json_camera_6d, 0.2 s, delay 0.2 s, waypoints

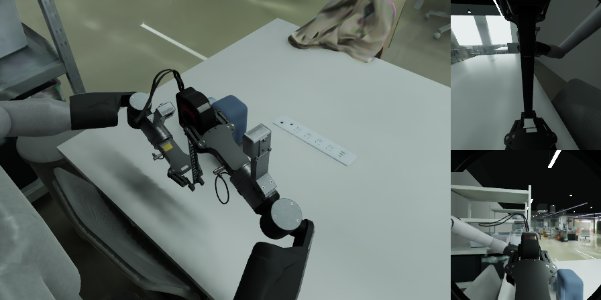R -54 -68 717, -61 -75 24, 76 -47 44, 42. L -76 86 921, 61 75 -24, -76 48 -44, 23. Camera 853, 0 -68 -73
{"right": {"position": [-0.054, -0.068, 0.717], "rotation": [0.218, -0.454, -0.864, 0.762, -0.474, 0.441], "gripper": 0.042}, "left": {"position": [-0.076, 0.086, 0.921], "rotation": [0.213, -0.452, -0.866, -0.761, 0.480, -0.437], "gripper": 0.023}}

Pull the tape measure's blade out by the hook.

{"right": {"position": [-0.053, -0.072, 0.712], "rotation": [0.220, -0.452, -0.865, 0.761, -0.475, 0.442], "gripper": 0.000}, "left": {"position": [-0.077, 0.095, 0.934], "rotation": [0.221, -0.453, -0.864, -0.762, 0.473, -0.443], "gripper": 0.040}}
